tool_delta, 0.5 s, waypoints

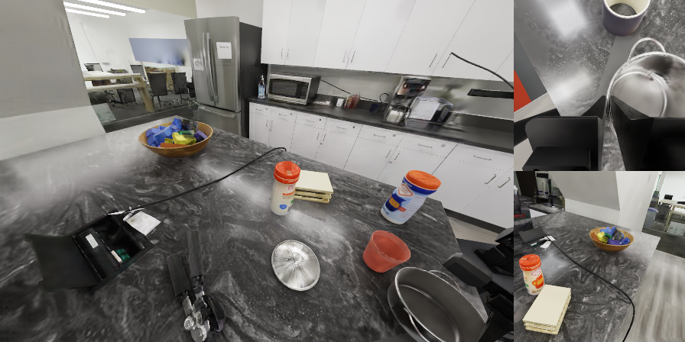R 358 334 39, -38 91 -18, -42 1 91, 4. Camera 428, 3 58 81, 100 -4 0

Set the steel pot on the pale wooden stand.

R525500448500500500496
